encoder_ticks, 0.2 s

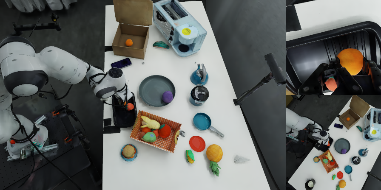R joints -13 29 4 -127 -6 158 35, 540 -71 31, 1 -1 -100, 60 80 0, 48. Camera 364 -575 1122, 26 39 -89, 84 -54 1
1906,2379,2098,597,1982,3842,2443,48

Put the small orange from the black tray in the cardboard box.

1891,2236,2123,575,2010,3715,2420,8
